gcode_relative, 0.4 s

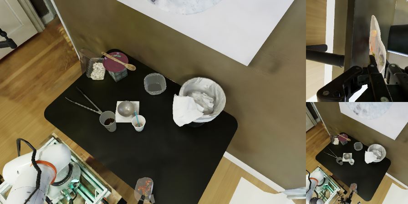R 175 -405 48, 89 24 -40, 39 10 92, 12. Camera 164 -451 1291, 38 28 -88, 63 -78 2

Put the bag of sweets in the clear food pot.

G91 G1 X-0.1 Y0.0 Z-0.7 A0.1 B0.1 C-0.1 S0.0
